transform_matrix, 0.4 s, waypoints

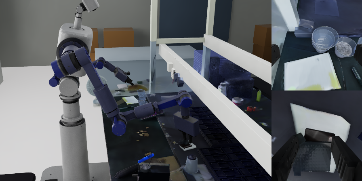R 602 -329 37, 18 10 -98, 51 -86 1, 34. L 378 424 130, 78 -1 -62, 0 -100 2, 82. Camera 122 -1766 869, 12 93 -34, 99 -13 0
right matrix: 0.841 0.511 0.176 0.602 0.502 -0.860 0.096 -0.329 0.201 0.008 -0.980 0.037; gripper: 0.034
left matrix: 0.622 0.000 0.783 0.378 0.013 -1.000 -0.010 0.424 0.783 0.017 -0.622 0.130; gripper: 0.082

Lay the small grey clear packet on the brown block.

right matrix: 0.841 0.511 0.177 0.602 0.502 -0.860 0.096 -0.329 0.201 0.008 -0.980 0.028; gripper: 0.027
left matrix: 0.622 0.000 0.783 0.378 0.013 -1.000 -0.010 0.424 0.783 0.016 -0.622 0.131; gripper: 0.081
